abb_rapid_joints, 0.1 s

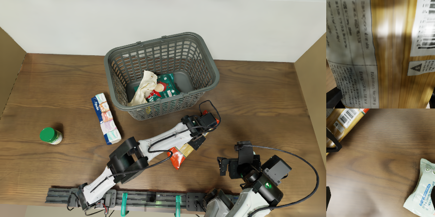R joints -48 49 39 -61 -27 -50, 170 -324 148, 53 7 -84, 11 -99 -1, 104. L joints -58 136 114 -57 0 -13, 270 -179 42, 10 -15 -98, -70 -71 3, 76. Camera 70 -45 893, 38 1 -93, 4 -100 0
T_ROB_R: MoveAbsJ [-47.8,48.9,39.3,-60.9,-26.9,-50.0], vmax, fine, tool0;
T_ROB_R: g_MoveTo 104.4;
T_ROB_L: MoveAbsJ [-57.7,136.3,113.7,-57.2,0.0,-13.1], vmax, fine, tool0;
T_ROB_L: g_MoveTo 76.5;

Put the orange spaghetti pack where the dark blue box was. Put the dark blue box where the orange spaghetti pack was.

T_ROB_R: MoveAbsJ [-47.7,48.9,39.3,-60.9,-26.9,-49.9], vmax, fine, tool0;
T_ROB_R: g_MoveTo 105.2;
T_ROB_L: MoveAbsJ [-58.3,137.2,110.7,-55.4,-1.6,-13.4], vmax, fine, tool0;
T_ROB_L: g_MoveTo 70.3;
